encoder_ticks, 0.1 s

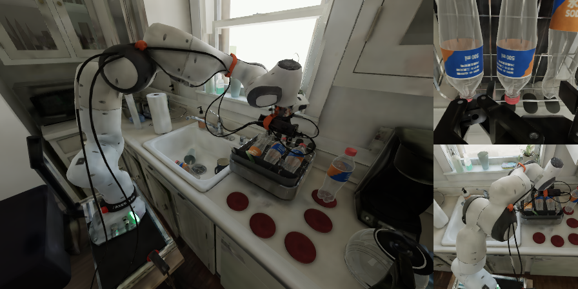R joints -31 19 -2 -95 23 128 -50, 641 -340 207, 39 9 -92, -12 99 5, 77. Camera 0 -594 563, 58 61 -54, 73 -69 0
1699,2262,2024,970,2306,3507,1474,77

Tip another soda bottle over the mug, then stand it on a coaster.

1729,2306,2008,994,2248,3509,1551,78
